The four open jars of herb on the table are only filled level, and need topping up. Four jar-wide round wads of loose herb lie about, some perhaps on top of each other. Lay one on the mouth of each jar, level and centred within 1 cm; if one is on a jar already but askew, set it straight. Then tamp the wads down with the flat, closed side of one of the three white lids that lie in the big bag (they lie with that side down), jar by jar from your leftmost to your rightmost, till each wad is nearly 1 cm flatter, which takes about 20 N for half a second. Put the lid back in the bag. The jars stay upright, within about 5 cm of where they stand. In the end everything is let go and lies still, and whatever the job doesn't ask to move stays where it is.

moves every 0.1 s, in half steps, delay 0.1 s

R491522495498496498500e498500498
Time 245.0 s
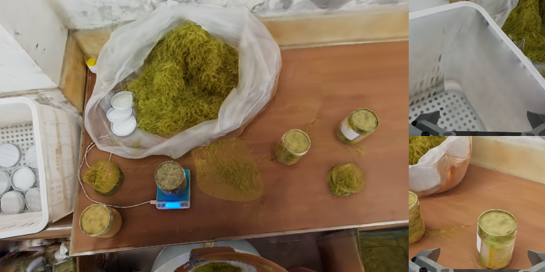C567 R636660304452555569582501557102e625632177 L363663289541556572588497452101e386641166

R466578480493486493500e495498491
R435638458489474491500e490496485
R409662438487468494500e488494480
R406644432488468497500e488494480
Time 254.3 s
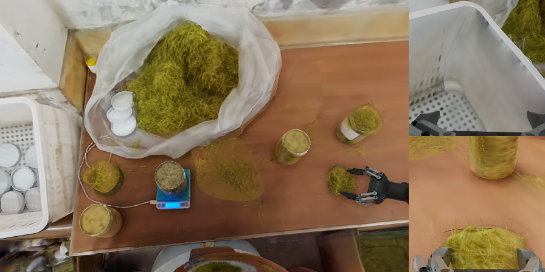C567 R605709296430563534544501590073e637617197 L363663289541556572588497452101e386641166

R500502498498500500460
R500500500500500500460
R500500500500500500460
R492456503500494500490
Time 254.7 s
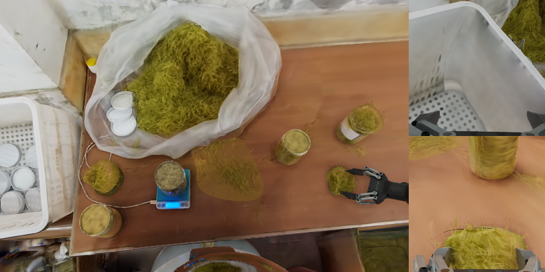C567 R605709296430563533544501590072e637616197 L363663289541556572588497452101e386641166

R483412508500486500490
R469390524502474500490
R460394529502466500490
R473436525504480501490
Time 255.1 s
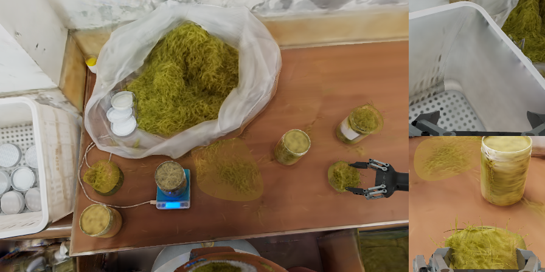C567 R601694297426563522531503595072e637616197 L363663289541556572588497452101e386641166

R494478513
hold
hold
hold
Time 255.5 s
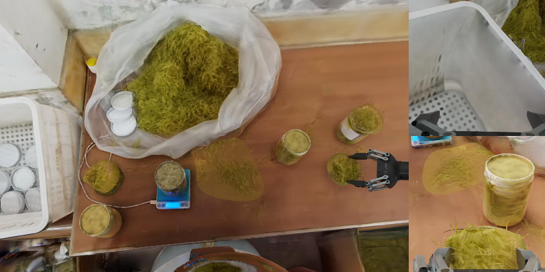C567 R599688300424562519526501597072e638616201 L363663289541556572588497452101e386641166

R474466513500498500490
R448432528500496500490
R432408540502492498490
R432408540502492500490
R435410538504492501490
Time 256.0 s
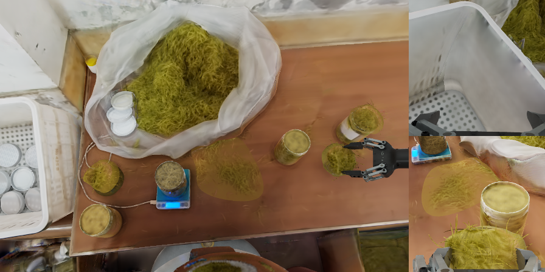C567 R590676305424563517524503597072e639616204 L363663289541556572588497452101e386641166

R435414536502492500490
R433442538502486500490
R433472538502480498490
R448490530500482498490
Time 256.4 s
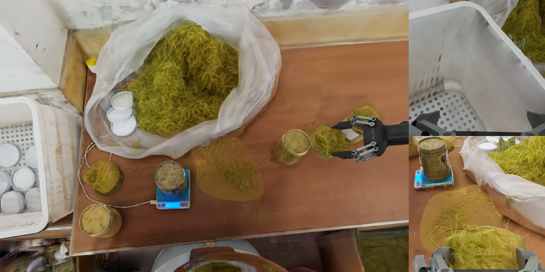C567 R577662312423563512517502599072e640614214 L363663289541556572588497452101e386641166

R461518525500480500490
R465546524500478500490
R465562520498476500490
R476566515500482500490
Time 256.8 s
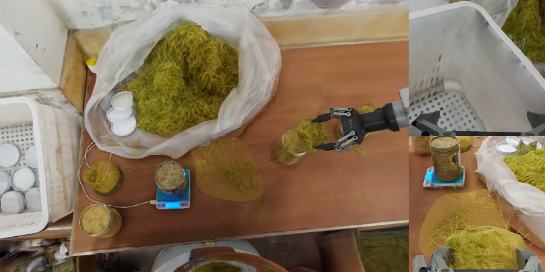C567 R568667317422563500501501600072e641610229 L363663289541556572588497452101e386641166

R487572510500490500490
R493564505498494500490
R498540502
R500522502
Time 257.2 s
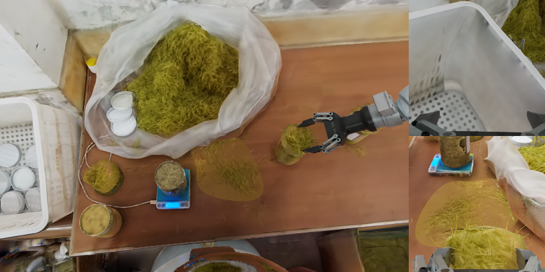C567 R565679319423563494493502600072e639609239 L363663289541556572588497452101e386641166

R502512502
R500506500
R500502500500500500530
R500500500500500500530
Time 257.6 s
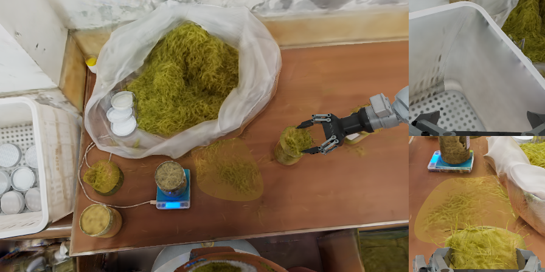C567 R565681319423563493493502600073e639609240 L363663289541556572588497452101e386641166

R500500500500500500526
R500500500500500500511
hold
hold
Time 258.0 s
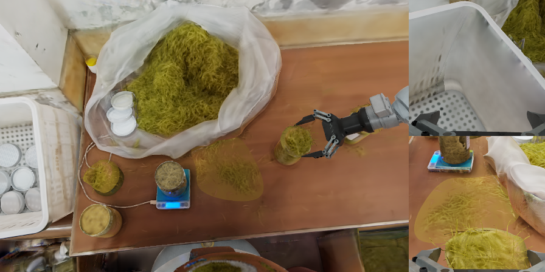C567 R565681319423563493493502600101e639609240 L363663289541556572588497452101e386641166

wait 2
R487464504500504500500
R477428509498508500500
R447418520500518500500
R428432525498526500500
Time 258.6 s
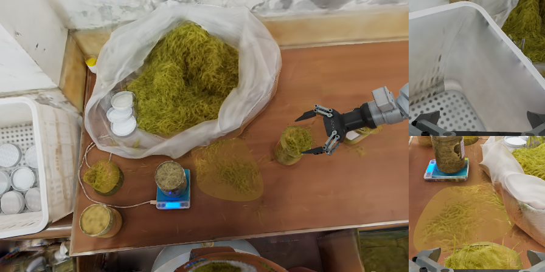C567 R562674321423563497499504600101e640608238 L363663289541556572588497452101e386641166

R417440520496526501500
R417440522496526501500
R417442520494526499500
R417442520496524499500
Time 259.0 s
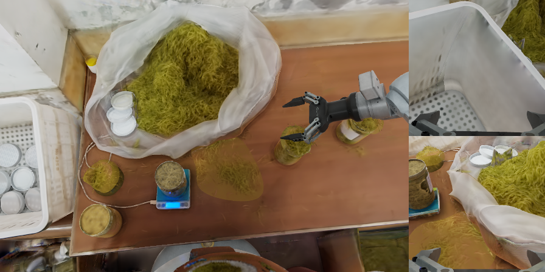C567 R547662327424563511521508597101e640608237 L363663289541556572588497452101e386641166

R417440520496524501500
R419442520496526501500
R449466508498514500500
R480488496
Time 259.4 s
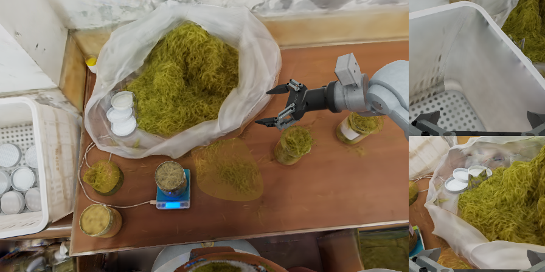C567 R531651332426563523539512591101e639606242 L363663289541556572588497452101e386641166

hold
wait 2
R488500498502494500500e496496514
R454504496504480497500e486488549
R411510489507462493500e468478593
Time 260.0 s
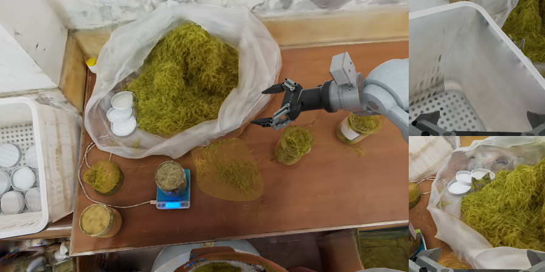C567 R528651331426564521536511593101e637604246 L363663289541556572588497452101e386641166

R372514476509446493500e448476626
R356522458509438495500e428482640
R354528443507434495500e414492638
R369530435504438497500e410502624
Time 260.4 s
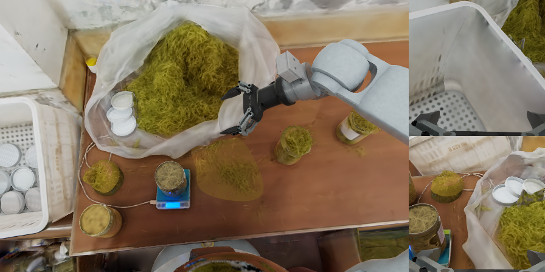C567 R503654324426567496497504600101e627601269 L363663289541556572588497452101e386641166

R395524440504450499500e422508593
R437518460502470500500e449508554
R474506485500488500500e479504522
hold
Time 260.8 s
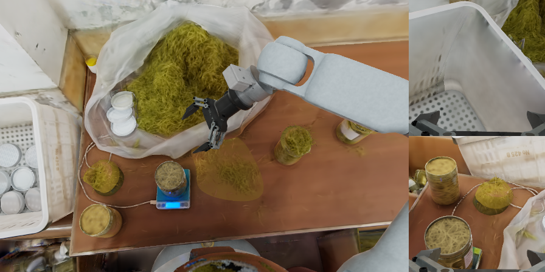C567 R485659313431568475468502595101e613601286 L363663289541556572588497452101e386641166

R499498504
hold
hold
R472510496
R444520493500500502500
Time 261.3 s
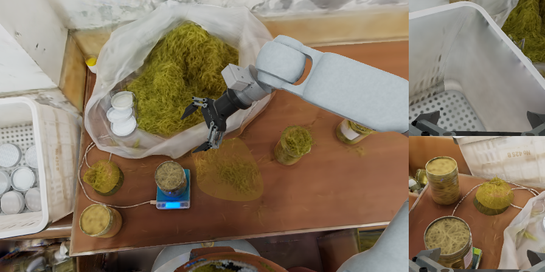C567 R484659314431568475468502595101e612602287 L363663289541556572588497452101e386641166

R437522486
R439522488500500502500
R433522490
R437522488498500502500e454494530
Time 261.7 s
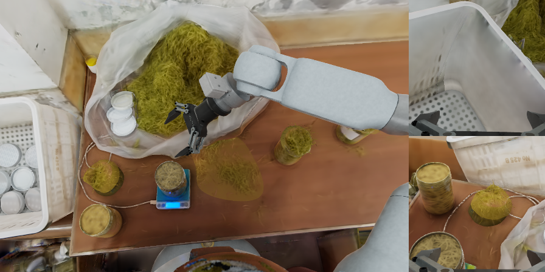C567 R472663312430567475468501595101e604604293 L363663289541556572588497452101e386641166

R437522490e454492528
R438526494500500502500
R439522490
R439524490
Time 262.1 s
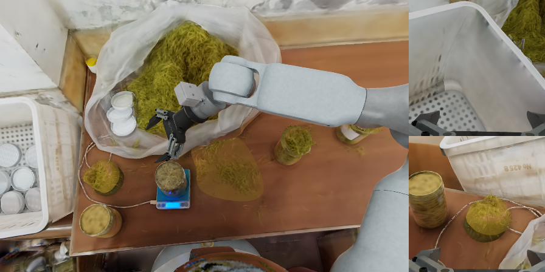C567 R458668310429566475468501595101e594604300 L363663289541556572588497452101e386641166

R435524490500500502500e444502525
R439524490e447500524
R444532493500500502500
R440538492
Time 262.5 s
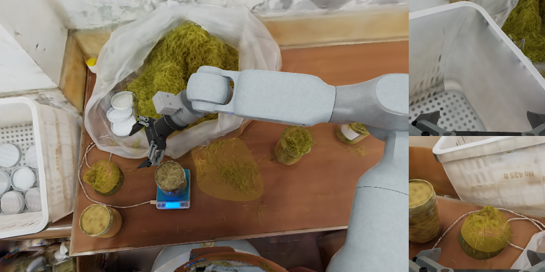C567 R446673308429565475467501595101e584606304 L363663289541556572588497452101e386641166

R445542487
R451544488498500502500
R455548490
R461552491e459522509
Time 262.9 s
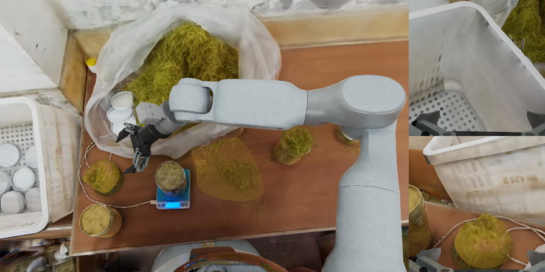C567 R435681306428564474467501595101e575611308 L363663289541556572588497452101e386641166

R474530495e473508505
R482526498
R482526498500500502500
R483528492
